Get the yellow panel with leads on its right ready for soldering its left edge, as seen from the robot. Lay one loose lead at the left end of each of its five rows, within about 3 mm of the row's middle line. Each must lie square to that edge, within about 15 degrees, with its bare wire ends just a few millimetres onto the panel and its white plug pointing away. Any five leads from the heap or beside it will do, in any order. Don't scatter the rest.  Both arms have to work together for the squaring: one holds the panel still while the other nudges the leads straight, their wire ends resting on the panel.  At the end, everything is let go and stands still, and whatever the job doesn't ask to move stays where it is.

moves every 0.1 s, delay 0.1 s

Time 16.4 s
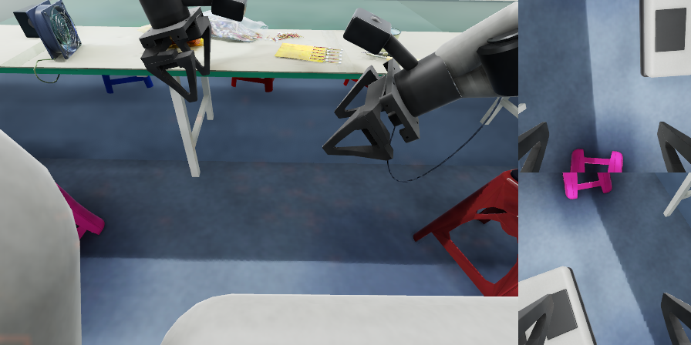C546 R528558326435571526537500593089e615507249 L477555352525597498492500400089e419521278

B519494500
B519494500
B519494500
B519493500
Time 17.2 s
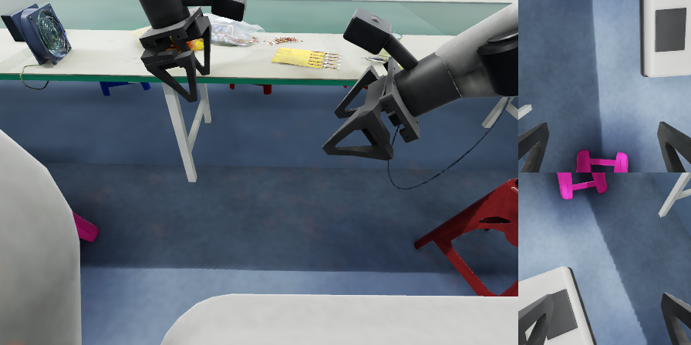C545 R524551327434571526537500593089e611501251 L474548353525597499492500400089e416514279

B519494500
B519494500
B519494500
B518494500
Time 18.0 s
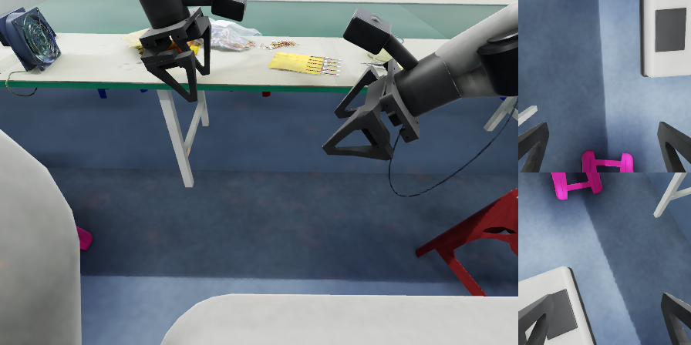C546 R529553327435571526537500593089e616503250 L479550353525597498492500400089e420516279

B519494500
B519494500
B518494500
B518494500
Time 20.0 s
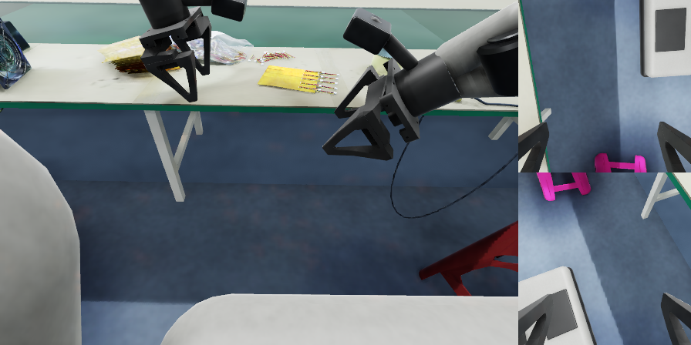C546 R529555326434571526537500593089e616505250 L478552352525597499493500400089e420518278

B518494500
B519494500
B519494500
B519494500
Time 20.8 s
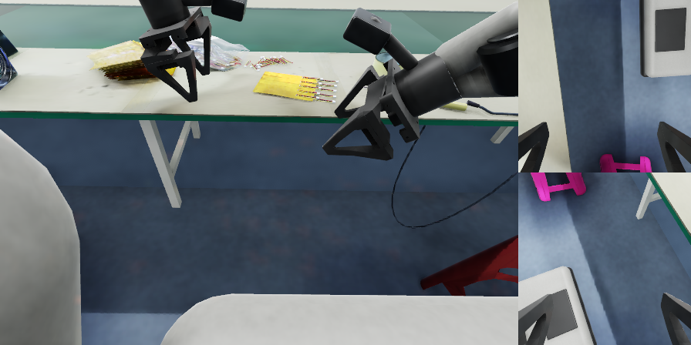C545 R527554330434571526537500593089e614504254 L476551356525597499492500400089e418517282

B518494500
B518494500
B519493500
B519493500
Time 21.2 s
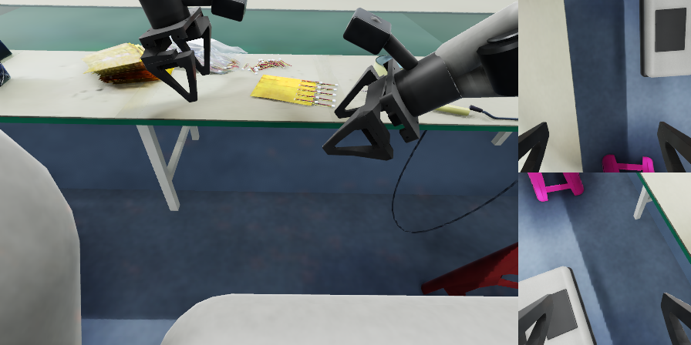C546 R528556324434571525535500594089e616505249 L477553350525597499494500400089e420519274

B519493500
B519494500
B519494500
B518494500
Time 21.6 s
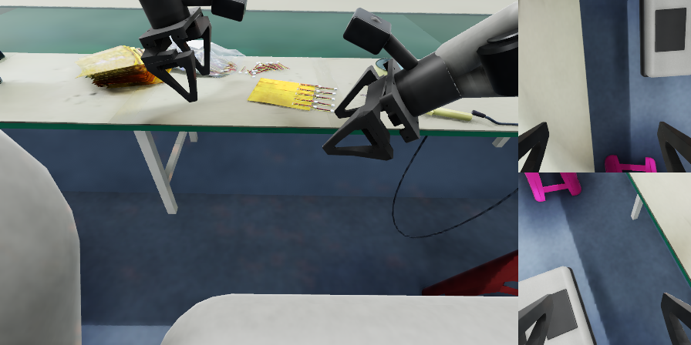C546 R527553324434571525536500593089e614502248 L476550350525597499493500400089e418516275

B518494500
B518494500
B518494500
B519494500
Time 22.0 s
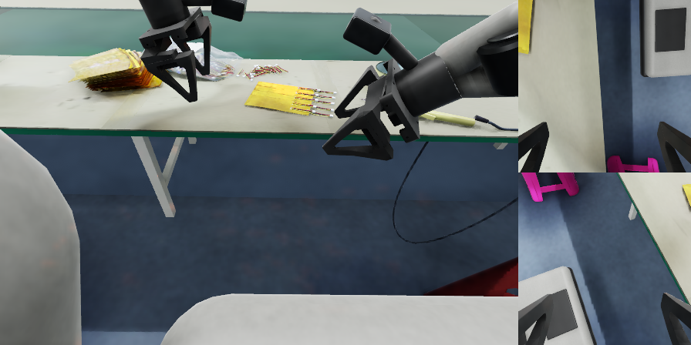C546 R524554328434571526537500593089e611503251 L473551354525597499493500400089e416517279

B519494500
B519494500
B519494500
B518494500
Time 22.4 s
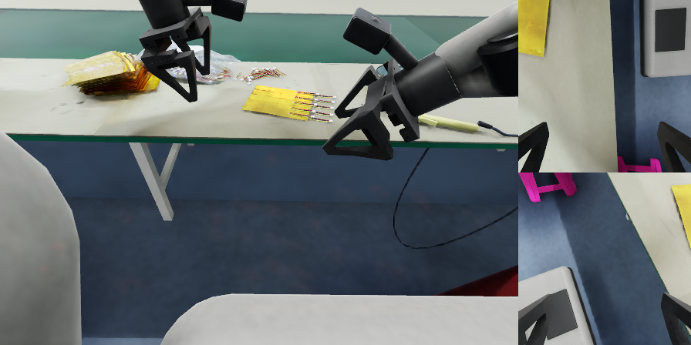C545 R530553326435571526537500593089e617502249 L480550352525597498492500400089e421515278

B518494500
B518494500
B518494500
B519494500
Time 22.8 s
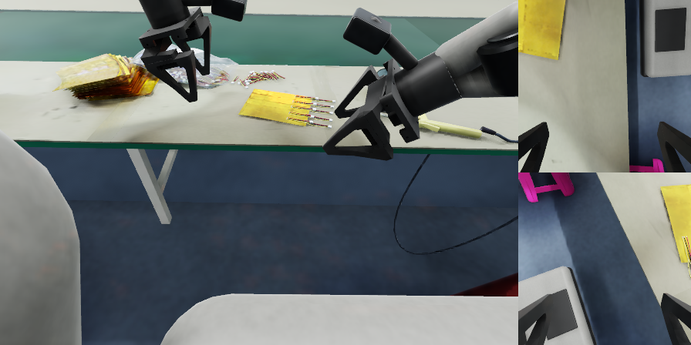C546 R529558325434571526537500593089e615507249 L478554351525597499493500400089e420520277

B519494500
B519494500
B519494500
B518494500
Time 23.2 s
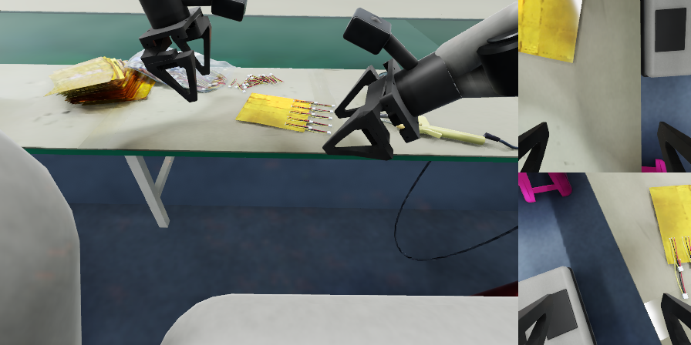C545 R527554327434571525536500593089e615503251 L477551352525597499493500400089e419516277

B518494500
B518494500
B518494500
B519494500
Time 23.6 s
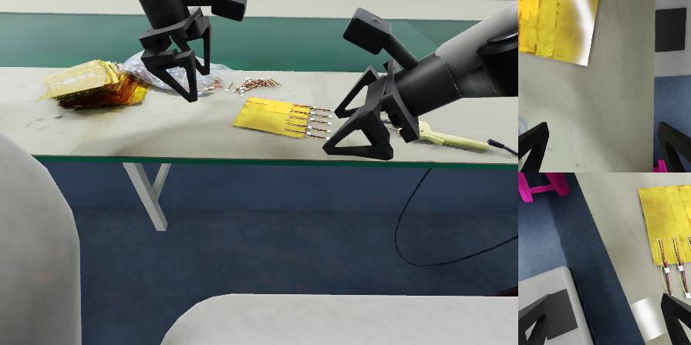C546 R527555325434571525536500593089e614504250 L476552351525597499493500400089e418518276

B519494500
B519494500
B519494500
B518494500
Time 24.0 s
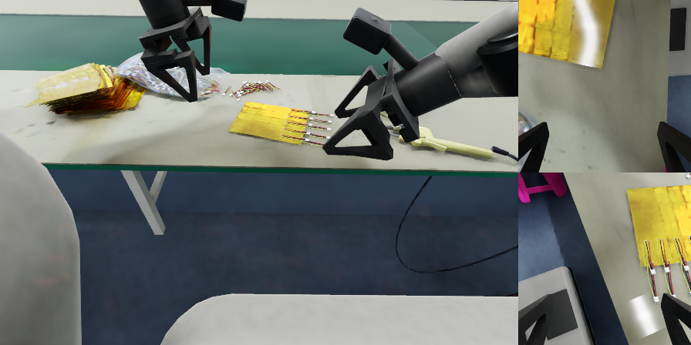C546 R530557321435571526537500593089e617506244 L480554348525597498492500400089e421520273

B518494500
B518494500
B519494500
B519494500
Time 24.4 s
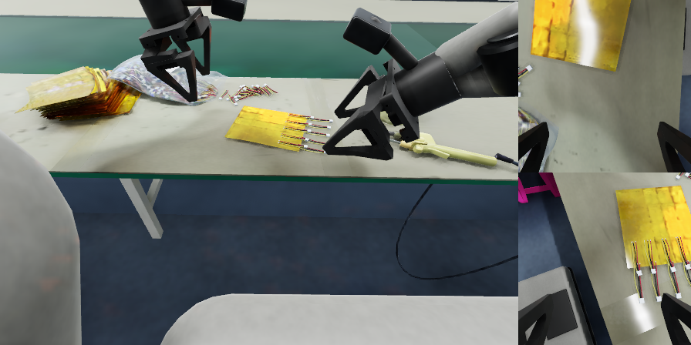C545 R525555329435571526537500593089e612504252 L475551355525597498492500400089e416517281

B519493500
B519493500
B518494500
B518494500
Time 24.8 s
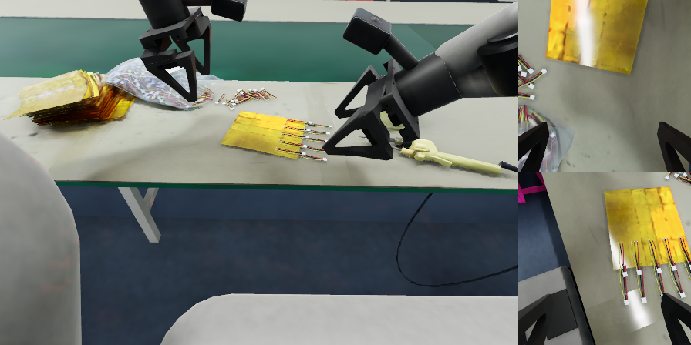C545 R527556327435571526537500593089e614505250 L476553354525597498492500400089e418518279

B518494500
B519494500
B519494500
B519494500
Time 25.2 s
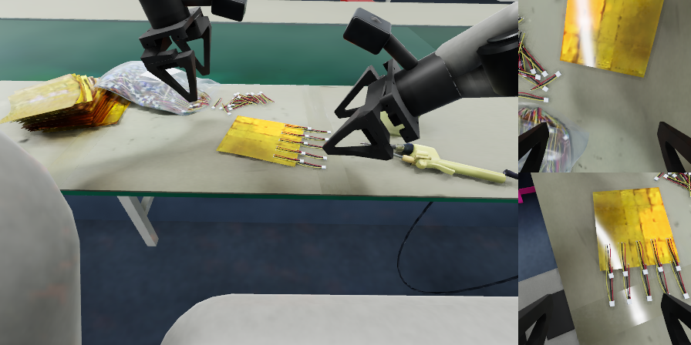C546 R528554325434571525536500593089e615504249 L477551351525597499493500400089e419517276

B519494500
B518494500
B518494500
B518494500
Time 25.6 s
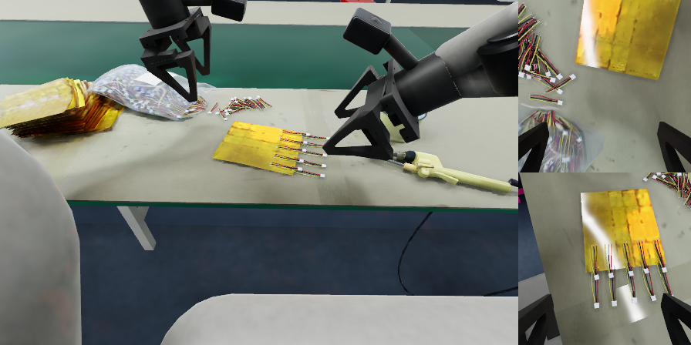C546 R527553326434571525536500593089e614502250 L476550351525597499494500400089e418516276

B519494500
B519494500
B519494500
B519494500
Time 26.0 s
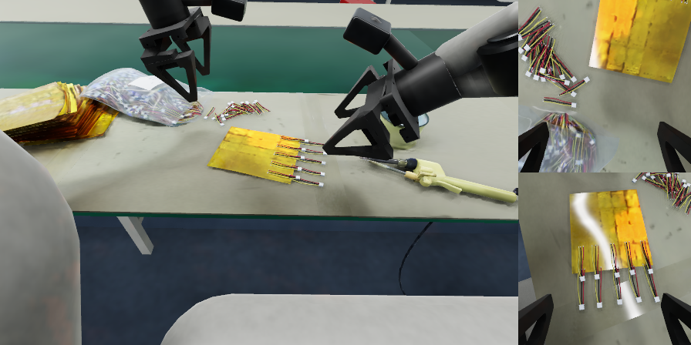C546 R529554324434571526537500593089e616504248 L478551350525597499493500400089e420517276

B514495500
B509496500
hold
hold
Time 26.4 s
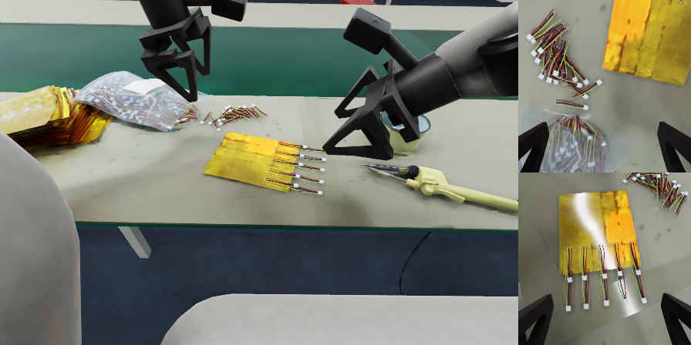C546 R526556325434571525536500593089e613505249 L475552351525597499493500400089e417518276

hold
hold
R494503500501499501460 L503501503500503501460
R488505501501499502460 L506502507501507502460
R478509502501497503460 L511503512502513503460
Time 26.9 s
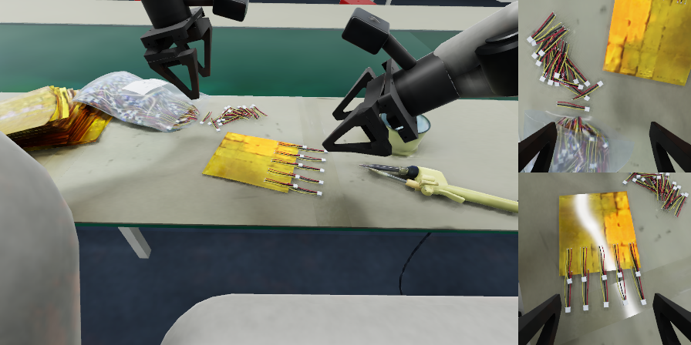C546 R525557325433570526535499594055e614507252 L477554352524597498489501401055e420519277

R471513501501496504460 L514504516502516505460e514494515
R470517502501496505461e495510527 L516505517502517505472e517492516
R472518503502496505476e493509525 L517500519505517505487
R476516506504496504500 L516499520505517505500
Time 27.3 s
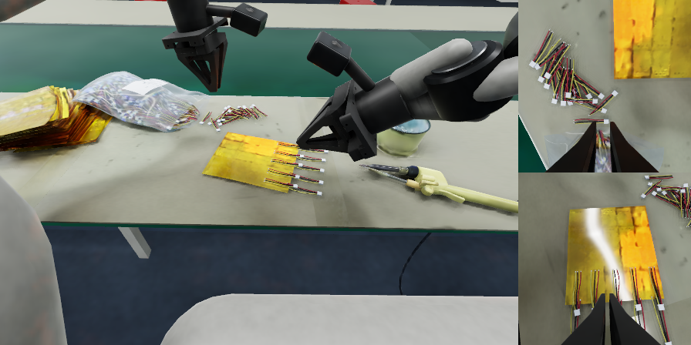C546 R514565324428566520530503595000e614513262 L482556358517598497466503406010e425519284

R475516506504496505500 L516506517503517505500
R485525502500498503500 L515508516503517505500
R490522502e494506512 L515508516503517506500e520495515
R496514503e494497505 L513511515503517506500e520495514
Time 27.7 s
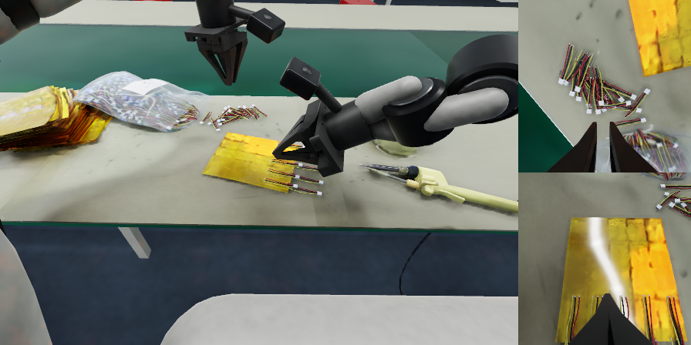C546 R506572325424562519526502597000e612517269 L488560365509600496444502417010e431519290

R499507504 L513511515504517505500
R500500505503500500500 L509506510502510503500
R501501504 L506509506501508502500
R501501502e496491498 L503512505501510503500e511492503
